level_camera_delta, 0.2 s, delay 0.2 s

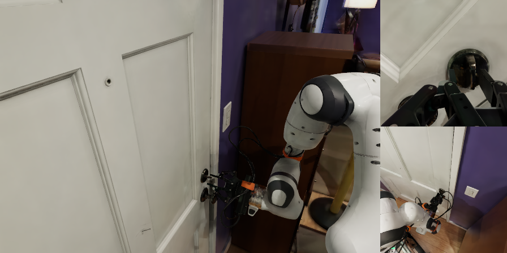R 66 698 734, -88 0 48, 34 -70 63, 35. Camera 623, -2 51 86, 100 3 0

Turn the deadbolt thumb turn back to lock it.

R493496511503502498501
